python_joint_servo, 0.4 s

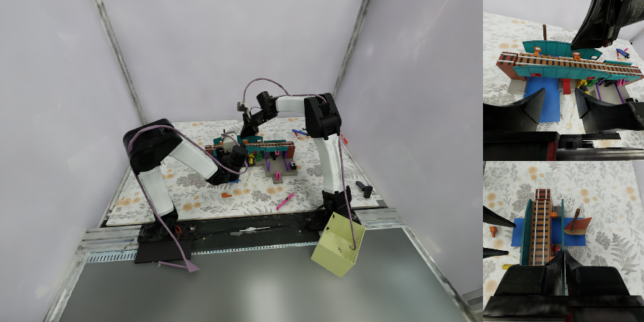R joints 23 125 101 -34 -52 -51, 422 5 121, 1 86 -51, 100 0 1, 5. L joints -62 92 33 35 -56 -31, 286 45 106, 97 -7 -23, -3 -98 18, 68. Camera -381 67 707, 73 -6 -69, -8 -100 0
right.servo_j([0.394, 2.181, 1.769, -0.594, -0.903, -0.898])
right.gripper.move(0.005)
left.servo_j([-1.089, 1.604, 0.569, 0.608, -0.969, -0.545])
left.gripper.move(0.068)

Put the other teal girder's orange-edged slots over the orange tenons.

right.servo_j([0.393, 2.178, 1.761, -0.581, -0.919, -0.894])
right.gripper.move(0.000)
left.servo_j([-1.067, 1.723, 0.616, 0.743, -1.033, -0.325])
left.gripper.move(0.069)
